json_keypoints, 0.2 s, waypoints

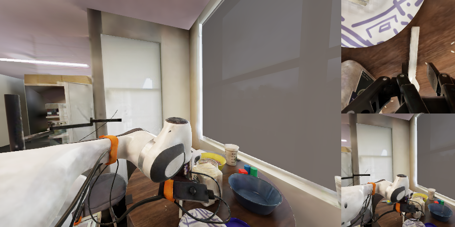R 423 -100 31, 16 23 -96, -83 55 0, 34. Camera 215 -456 400, 44 90 -6, 90 -44 -2
{"arm": {"points": [404.4, -127.3, 146.5, 445.5, -114.7, 31.3, 400.6, -84.9, 31.2]}}

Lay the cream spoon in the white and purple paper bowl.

{"arm": {"points": [404.4, -127.2, 146.4, 445.3, -115.0, 31.1, 400.6, -85.2, 30.9]}}
